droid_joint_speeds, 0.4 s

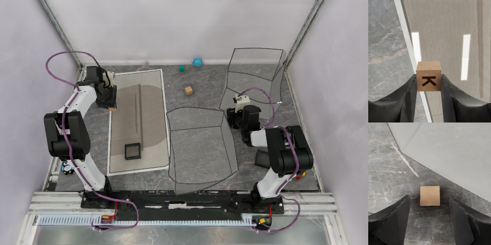R joints 8 97 32 33 -6 -4, 394 -233 25, 82 22 -52, 26 -97 -1, 54. L joints 6 104 77 -36 4 7, 409 339 83, 45 -3 -89, -3 -100 1, 29. Camera -167 -24 966, 49 2 -87, 3 -100 -1

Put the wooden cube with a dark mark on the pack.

[0.00, 0.00, 0.00, 0.00, 0.00, 0.00, 0.36, -0.25, 0.38, 0.54, -0.17, -0.05, -0.10, 1.00]
